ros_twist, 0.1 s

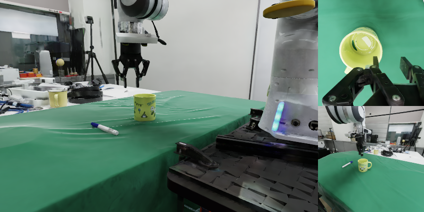R 506 105 139, -1 0 -100, 49 87 0, 38. Camera -111 648 236, 65 -73 -21, -75 -66 1

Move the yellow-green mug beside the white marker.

twist: {linear: {x: -0.002, y: 0.003, z: 0.000}, angular: {x: 0.00, y: 0.00, z: 0.00}}
gripper: {position: 0.037}
